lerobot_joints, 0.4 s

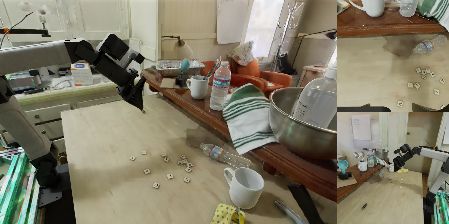R joints -6 76 84 -50 0 -1, 341 -39 215, 74 -8 -67, -9 -100 1, 73. Camera 125 -590 488, 48 74 -47, 85 -53 3
{"j1.pos": -6.4, "j2.pos": 76.0, "j3.pos": 83.7, "j4.pos": -49.8, "j5.pos": -0.2, "j6.pos": -1.4, "grip.pos": 99}

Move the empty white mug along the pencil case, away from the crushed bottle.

{"j1.pos": -16.9, "j2.pos": 81.2, "j3.pos": 85.7, "j4.pos": -47.0, "j5.pos": -5.4, "j6.pos": -6.5, "grip.pos": 99}
